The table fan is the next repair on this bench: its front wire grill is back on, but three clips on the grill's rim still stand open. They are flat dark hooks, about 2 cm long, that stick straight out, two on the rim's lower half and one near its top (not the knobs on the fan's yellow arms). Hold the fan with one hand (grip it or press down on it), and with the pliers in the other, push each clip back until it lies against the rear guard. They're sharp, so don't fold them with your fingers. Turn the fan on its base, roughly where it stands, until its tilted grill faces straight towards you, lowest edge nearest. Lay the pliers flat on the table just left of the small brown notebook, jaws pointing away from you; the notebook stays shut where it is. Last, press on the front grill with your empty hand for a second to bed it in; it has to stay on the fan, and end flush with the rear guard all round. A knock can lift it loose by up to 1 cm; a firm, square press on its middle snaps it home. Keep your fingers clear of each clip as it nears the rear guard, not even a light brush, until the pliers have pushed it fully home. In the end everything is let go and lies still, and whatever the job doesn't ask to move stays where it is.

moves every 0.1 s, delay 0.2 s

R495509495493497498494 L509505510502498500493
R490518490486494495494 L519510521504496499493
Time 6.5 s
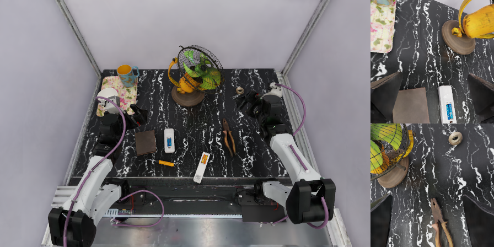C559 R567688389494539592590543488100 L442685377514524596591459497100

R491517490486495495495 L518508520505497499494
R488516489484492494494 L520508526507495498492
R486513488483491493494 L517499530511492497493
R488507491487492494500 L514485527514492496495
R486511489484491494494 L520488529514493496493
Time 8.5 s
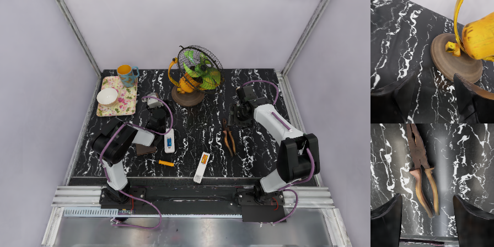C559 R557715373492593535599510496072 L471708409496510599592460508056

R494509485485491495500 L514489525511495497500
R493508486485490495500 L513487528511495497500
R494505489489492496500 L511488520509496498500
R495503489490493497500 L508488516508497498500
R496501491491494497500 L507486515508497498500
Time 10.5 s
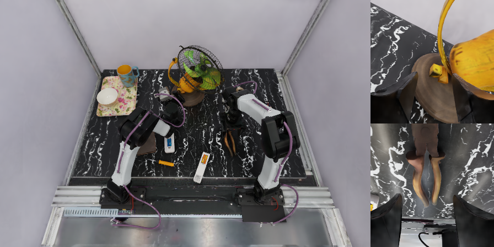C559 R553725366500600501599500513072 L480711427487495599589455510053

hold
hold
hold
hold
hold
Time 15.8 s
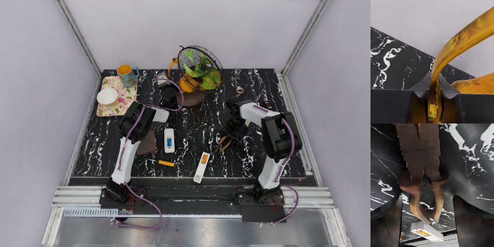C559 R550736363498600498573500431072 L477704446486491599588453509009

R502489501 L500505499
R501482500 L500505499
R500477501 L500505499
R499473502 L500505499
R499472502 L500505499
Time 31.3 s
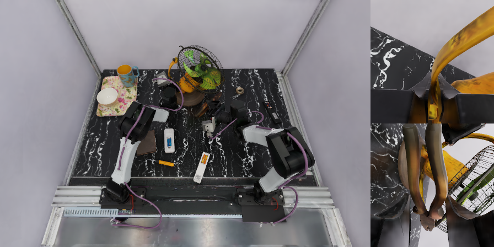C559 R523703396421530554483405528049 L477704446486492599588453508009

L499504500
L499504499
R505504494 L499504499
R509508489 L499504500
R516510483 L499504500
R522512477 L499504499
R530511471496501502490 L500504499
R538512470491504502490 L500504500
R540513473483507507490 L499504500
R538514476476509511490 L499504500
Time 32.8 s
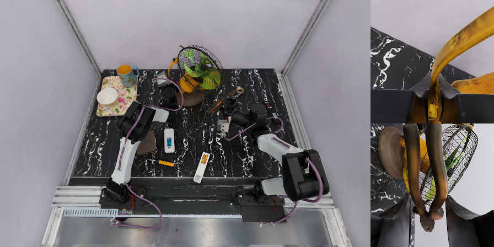C559 R537688390420515558499403523049 L477704446486492599588453508009

R524534488457510519490 L505503513499517500492
R522528492458510519490 L506503514499519500492
R520522493459510520490 L507503515499520499492
R518520495460510520490 L508502516499521498492
R518522495459510520490 L509502516499523497492
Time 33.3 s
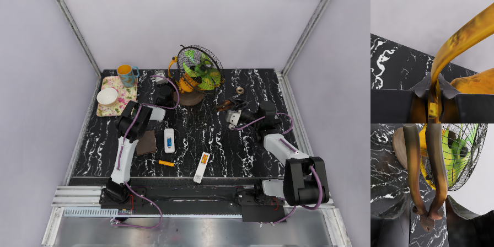C559 R545689389423517561522417552049 L478705448500492600589456497009

R517526496458510520490 L511502516500524497492
R517529497456510521490 L513502516501525497492
R516533499455510521490 L516502515501526496492
R516536499454510521490 L517501513501527496492
R516535499454510522490 L518501511500527496492
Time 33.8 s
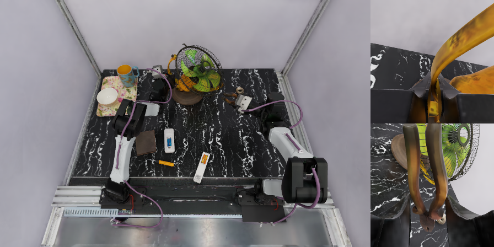C559 R551683393424516563541437566049 L478705454521494598587456479009

R515533499454509522490 L519502509500528496492
R515532500455509523490 L521501507500528495492
R514532500455509523490 L521501505500529495492
R513533500454510523490 L521501503500528495492
R512533500454510523490 L521501501499528495492
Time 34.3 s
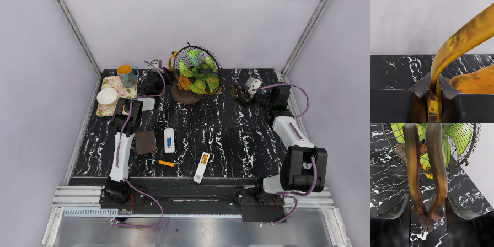C559 R556682399426519564557466575049 L481705460544495590580457458009

R512532500454510524490 L522501499499528495492
R512532500454509524490 L522501497498528495492
R512532500453509525490 L522501494498528495492
R511532500453509525490 L521501492498527495492
R510532498453510525490 L521500490498526495492
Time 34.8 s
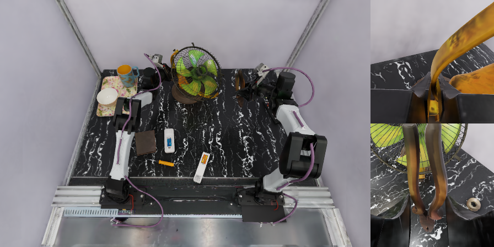C559 R560681407427521565566498575049 L485705464564495577568457441009

R509532497453510526490 L521501489497525495492
R509531497453510526490 L520501488497524495492
R509531498453509527490 L519500487497523495492
R508530498453509527490 L518500485497522495492
R507530497452509527490 L516500484496520495492
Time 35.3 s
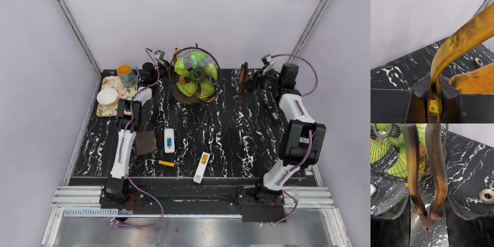C559 R564681414428524565569531565049 L489705466577495563555457428009

R505529495452509527490 L513500484496517495492
R504527495452509527490 L511500484496514495491
R504526494452510528490 L510500484496512495492
R503525493451510528490 L509500484496512495492
R502525493451510528490 L509500484496512495492
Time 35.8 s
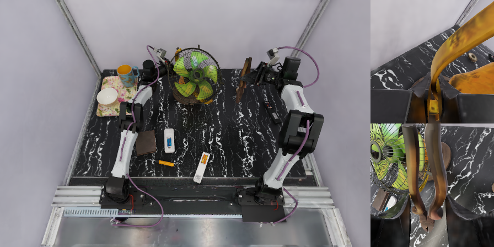C559 R567681422428527564565559548049 L491705466583495556548457424009

R501524493451509528490 L509500484496512495492
R500524488457507523490 L509500485496511495492
R498527486463505519490 L508500485496510495491
R496530483467504516490 L507500486496509495491
R495530485471503514490 L507500486496509496491
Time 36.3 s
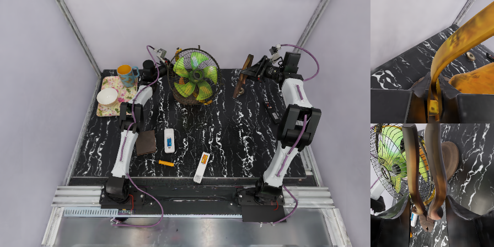C559 R568680427428529563555579526049 L492705465584494554546457423009

R494531487472503513490 L507500487496509496491
R493531489473503512490 L507501487496509496491
R493530491475503511490 L507500487496509496491
R493527490476502510490 L506500487496508496491
R494525489478502510490 L506500487496508496491
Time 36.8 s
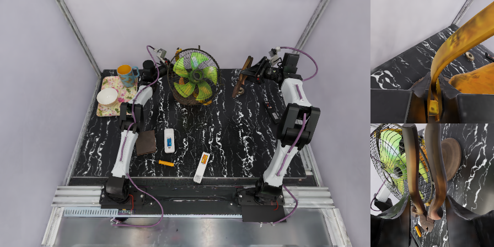C559 R567682427428530562551584519049 L492705465584494553546457422009

R495524488479502509490 L506500487496508496491
R496524486478502509490 L506500487496508496491
R496525486478502508490 L506500487496508496491
R496526485478502508490 L506500487496508496491
R496525485479501508490 L506500487496508496491
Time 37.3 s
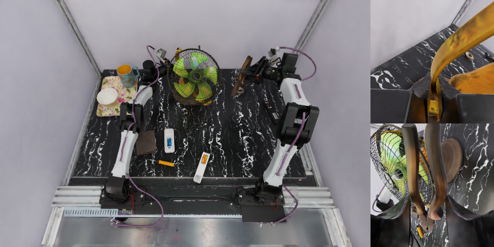C559 R567682429427530562550585517049 L492705465585494553545457422009

R496524485480501507490 L506500487496508496491
R497521486483500506490 L506500487496508496491
R497517487486500504490 L506500487496508496491
R498512489490500503490 L506500487496508496491
R498507492494499502490 L506500487496508496491
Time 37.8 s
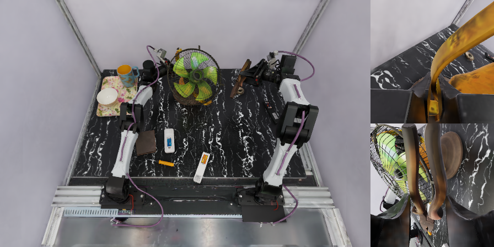C559 R566686427427533560545589506049 L492705465585494553545457422009

R499502495 L506500487496508496491
R500498498 L506500487496508496491
R500497499 L506501487496508496491
R500496500 L506500487496508496491
R500496500 L506500487496508496491
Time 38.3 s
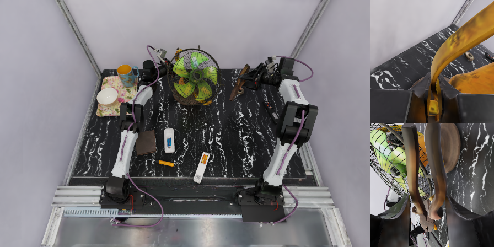C559 R566689425426537557543590498049 L492705465585494553545457422009

R500496500 L506500487496508496491
R501496501 L506500487496508496491
R501496501 L506500487496508496491
R501497501 L506500487496508496491
R501497501 L506500487496508496491
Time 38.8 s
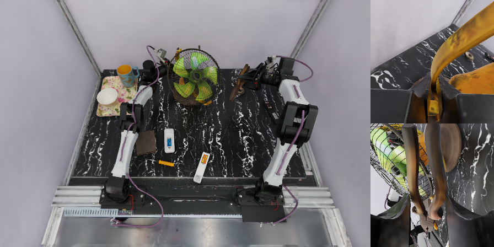C559 R565689425426536556543590498049 L492705465585494553545456422009

R501497501 L506501487496508496491
R501497502 L507500484496510496491
R500497501 L508500481496512496491
R500497501 L510500476496515496491
R500497501 L512500472496517496491
R501497501 L511500473496517496491
R500497501 L511500472496517497491
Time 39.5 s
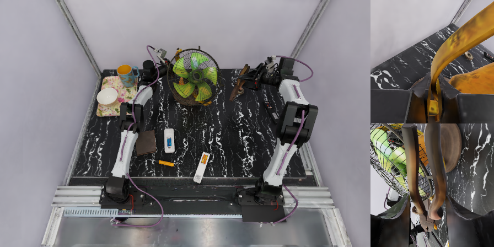C559 R565689424425536556543590499049 L492705464585493552544456422009

R500497501 L511500472496517497491
R500497501 L510500472496517497491
R501497501 L510500474496516498491
R501498501 L510500473496516498491
R500498501 L510500473496516498491
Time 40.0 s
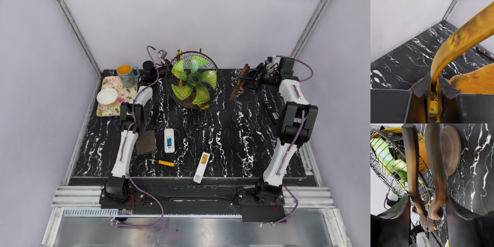C559 R565689425425536556543590499049 L494705461589493545537456419009

R500498501 L509500474496515498491
R500498501 L509500476496514498491
L508500478496513498491
L507500480496512498491
L507500481497511498492
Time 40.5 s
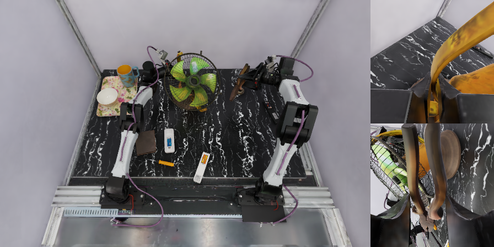C559 R565689425426536556543590499049 L495705459591492540533455417009

L507500481497510498492
L507500482497510498492
L507500482497510498492
L506500483496510499492
L506500483496510499492
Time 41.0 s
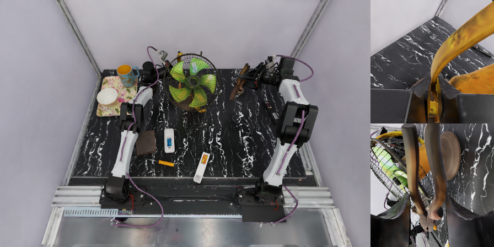C559 R565689425426536556543590500049 L495705458592492539532455416009

L506500483496510499492
L506500483496510499492
L506500483496510499492
L506500483496510499492
L507500483496510499492
L506500483496510499492
R491504505 L506500483496510499492
R481509509 L506500483496510499492
R474513514 L506500483496510499492
R467519517 L506500483496510499492
R472525517497502500490 L506500483496510499492
R481530518495504499490 L506500483496510499492
R492530517495505499490 L506500483496510499492
